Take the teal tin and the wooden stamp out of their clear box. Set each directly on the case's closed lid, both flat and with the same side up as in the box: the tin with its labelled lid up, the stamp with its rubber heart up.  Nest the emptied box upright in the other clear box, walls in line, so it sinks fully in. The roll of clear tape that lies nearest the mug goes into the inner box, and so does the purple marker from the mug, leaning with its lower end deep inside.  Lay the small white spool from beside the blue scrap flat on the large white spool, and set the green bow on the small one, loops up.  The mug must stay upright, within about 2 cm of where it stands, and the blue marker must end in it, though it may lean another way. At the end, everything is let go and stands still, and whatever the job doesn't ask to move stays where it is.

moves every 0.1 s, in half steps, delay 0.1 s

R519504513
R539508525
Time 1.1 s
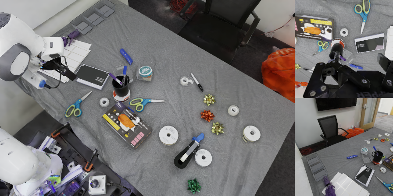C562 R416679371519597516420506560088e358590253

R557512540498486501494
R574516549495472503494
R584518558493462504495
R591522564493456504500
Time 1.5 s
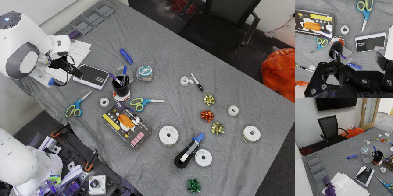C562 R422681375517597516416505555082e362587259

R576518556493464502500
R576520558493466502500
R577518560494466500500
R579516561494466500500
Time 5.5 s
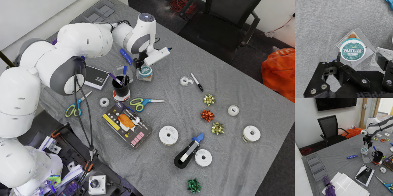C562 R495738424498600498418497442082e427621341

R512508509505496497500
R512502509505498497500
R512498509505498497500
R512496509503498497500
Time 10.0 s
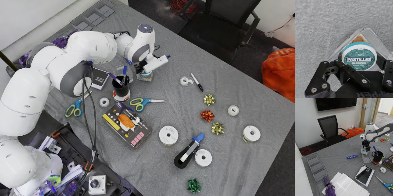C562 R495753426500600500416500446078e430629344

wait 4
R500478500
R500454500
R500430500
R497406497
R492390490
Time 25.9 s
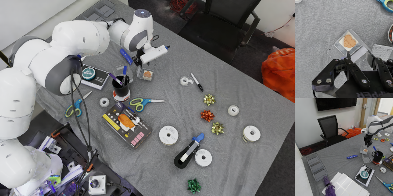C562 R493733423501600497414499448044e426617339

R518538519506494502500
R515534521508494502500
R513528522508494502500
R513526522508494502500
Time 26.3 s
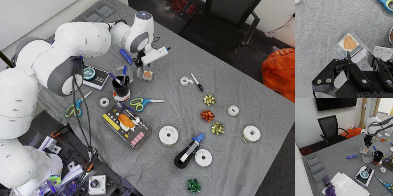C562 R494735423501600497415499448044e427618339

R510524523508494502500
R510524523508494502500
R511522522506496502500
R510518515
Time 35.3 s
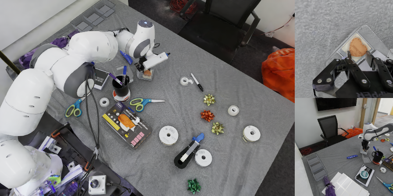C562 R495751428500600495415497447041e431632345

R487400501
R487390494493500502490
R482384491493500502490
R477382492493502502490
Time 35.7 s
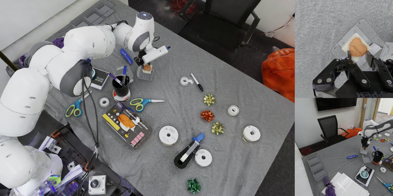C562 R495741430501600496415499447041e429628344

R449404497495502503490
R423428500495504503490
R400450502495504503490
R415464492493504502490
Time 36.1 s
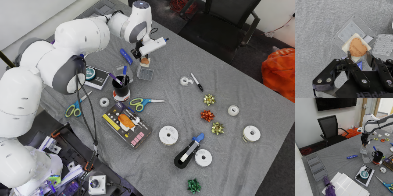C562 R490730434501600497415499448041e426622343

R415468492495504503490
R417468492498506501490
R410466496498506499490
R425468494
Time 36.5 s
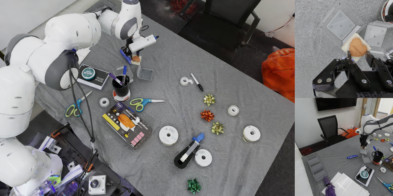C562 R477728436499600496414497450041e421617343

R420468491501504498490
R416470488501506498490
R409472486501506498490
R426472484
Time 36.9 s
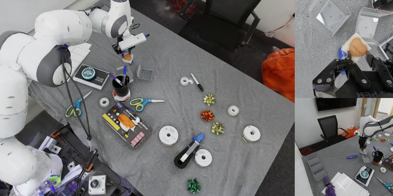C562 R465727438499600496413498452041e417613342

R424472475501504498490
R422474467502506499490
R412476458502506499490
R430476460
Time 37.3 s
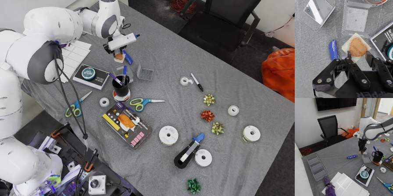C562 R454727438499600497412498453041e412608341

R429478450501506498490
R429480441501506498490
R423482434501506498490
R437480442
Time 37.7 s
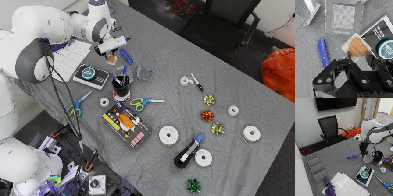C562 R443727434499600498411498455041e408603337

R438484438502506499490
R439488434502508499490
R433494426502508499490
R444492437502506499490
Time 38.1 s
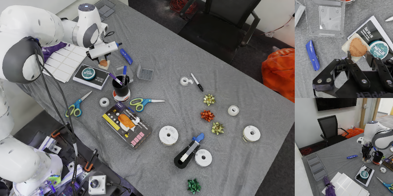C562 R433729427499600499410499457041e404598333

R452506446502506499490
R465516453
R472524459
R476524467
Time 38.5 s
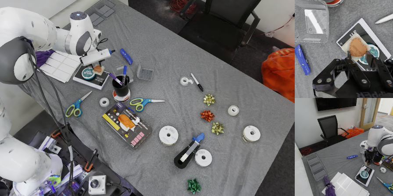C562 R425733420499600500409499458041e402596331

R484514475
R492510485
R500510494
R503510497
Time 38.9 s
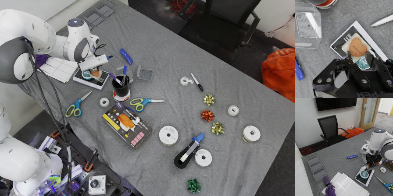C562 R422738417499600500409499459041e401596331

R504512499
R506514502
R506514502
R508514502
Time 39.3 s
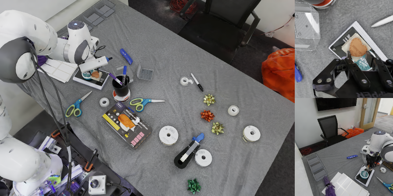C562 R422740416499600500409499459041e402596332

R508508502
R510502503
R510496503
R509494505
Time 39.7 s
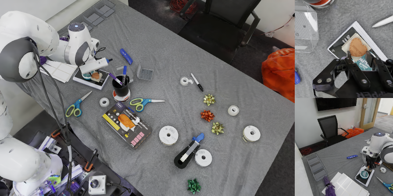C562 R421743416499600500409499459041e402598333

R509492505
R507492504
R505494503
R501494502
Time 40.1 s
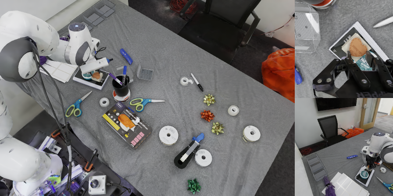C562 R423742416500600500409500460041e402598333

hold
hold
R499498496
R499498496
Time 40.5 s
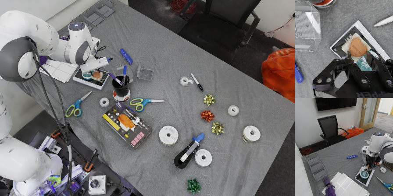C562 R423742417500600501409500460041e402598333

R499498496
R499498496
R499498496
R499498496
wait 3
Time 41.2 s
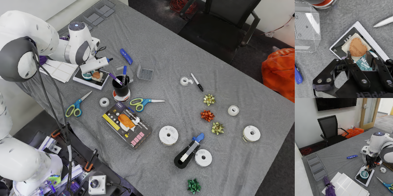C562 R423742417500600500409500460041e402598333

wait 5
R500514500
R502522501
R502526501
R502532501
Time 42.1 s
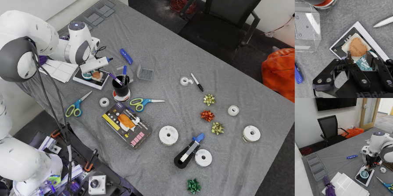C562 R423742416500600500409500460041e402597333

R501536502
R501538504
R502534507
R503532511
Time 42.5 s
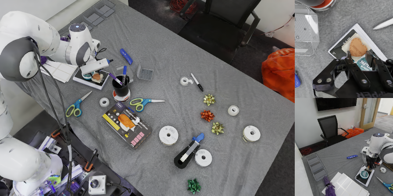C562 R422744415500600498409499459041e402598334

R505530514
R504530516
R504532518
R504528518
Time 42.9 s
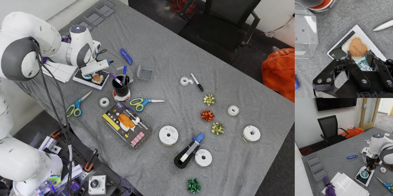C562 R422746414500600497409499459041e403599335

R504524518
R504520518
R503518519
R503518519
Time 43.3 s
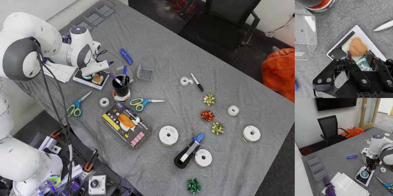C562 R422747414500600498409499459041e403600336

R504518516
R503514511
R502508507
hold
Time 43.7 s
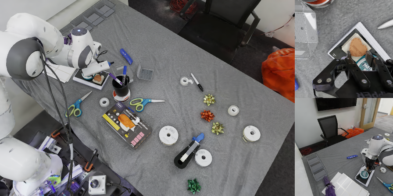C562 R423750416500600500409500460041e404601337

hold
R499496498
R499496496
R499496496
R499496496
R499496496
R499496496
R499496496
R499496496
R499496496500500500516
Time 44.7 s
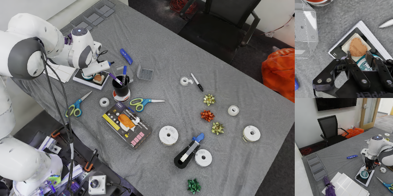C562 R423750417500600500409500460041e404602338

R499496496500500500516
R499496496500500500516
R499496496500500500509
R499498496
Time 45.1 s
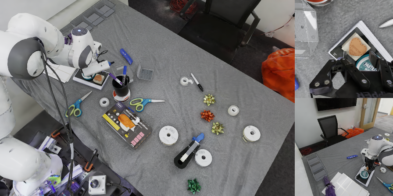C562 R423750417500600500409500460057e404602338

R499498496
R499500496
hold
hold
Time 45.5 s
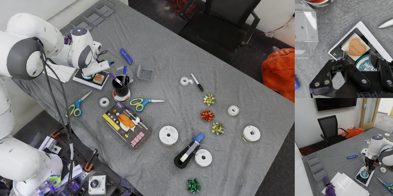C562 R423749417500600500409500460057e404601337

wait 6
R500478500
R500458500
R500426500
R499404496
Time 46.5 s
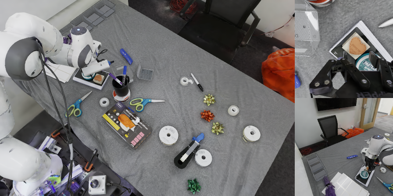C562 R423747417501600501409501460057e403600336

R523402498498506501472
R548412500498514501472
R569438504498522499476
R582462512498530499486
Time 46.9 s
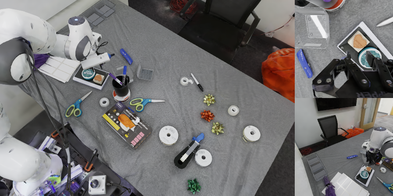C562 R429733418503600502407504463038e401595329

R584480520498532499500
R584490525498532499500
R587498532498532499500
R590506535496532499500
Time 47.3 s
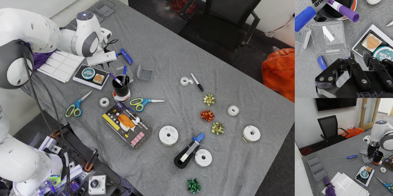C562 R442727419506600503403507478028e403594328

R568512533496524501500
R570518533496522501500
R576520535496524501500
R588520536496528499500
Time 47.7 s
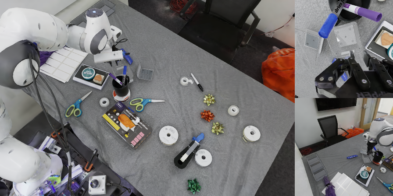C562 R453726421508600502401509491028e406596330

R572520532496522499500
R574524532496522499500
R578528533496524499500
R586528536494528498500
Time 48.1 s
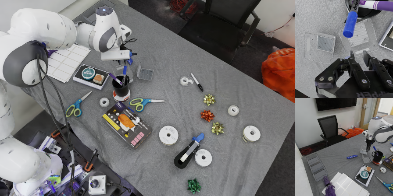C562 R465726424511599502401511504028e409600334

R570528531494522500500
R564532530496520501500
R556534530496518501500
R552534529496518501500
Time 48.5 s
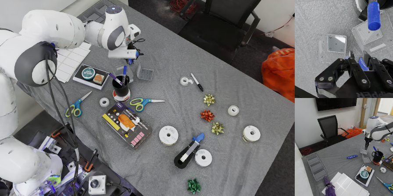C562 R475728426513599500402513515028e412605337

R547532525496516501500
R533530523496512501500
R521534520497508503500
R512536516497504503500
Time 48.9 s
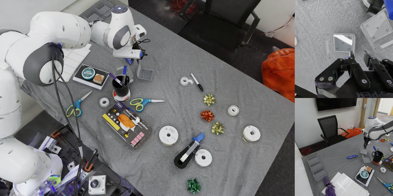C562 R482730428515599498404515523028e415609340

R508538515497502505500
R509538513497502505500
R509538513
R509538513
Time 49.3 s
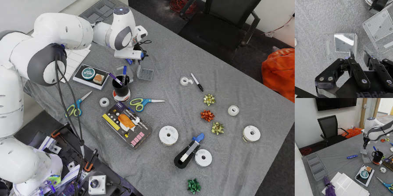C562 R483732428515599498404515523028e416612342

R507536514
R505530514
R503526513
R501522513
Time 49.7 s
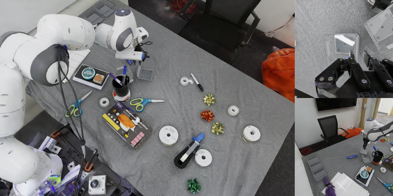C562 R484734428515599497404515524028e416613343

R499520512
R499520512
R497518510
R498514508
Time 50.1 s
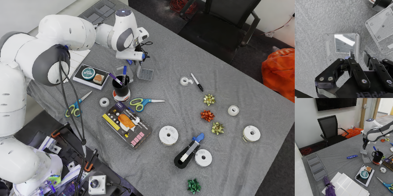C562 R485736429514599497404515524028e417615343

R497508505
R497500503
R498496501
R498496499
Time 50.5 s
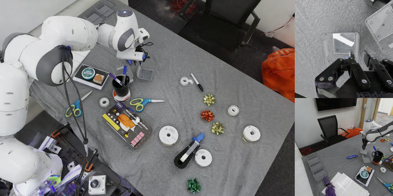C562 R484738430513599497404513525028e418617345

R499496498
R497498497
R497498497
R497498497
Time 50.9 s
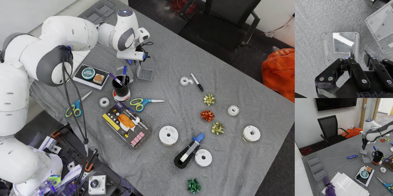C562 R485737430513599497404513524029e418617345

R497498495
R499498496
R499498496
R496508493500494500500
R494516492500490500500
R494518492500490500500
R497520495501494498500
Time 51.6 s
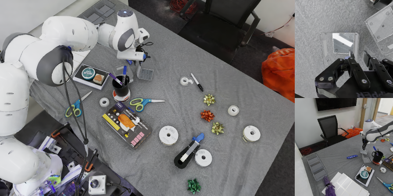C562 R484738430512599496403513521029e418617345

R501520498
R502520501
R503524503
R505528505505498495500
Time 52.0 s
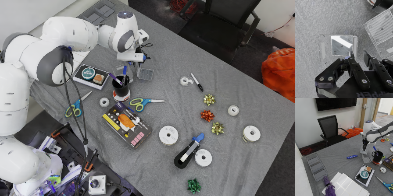C562 R483740428511599495403512520029e418617345

R506528508505498495500
R507524506505498495500
R507516506
R508512508
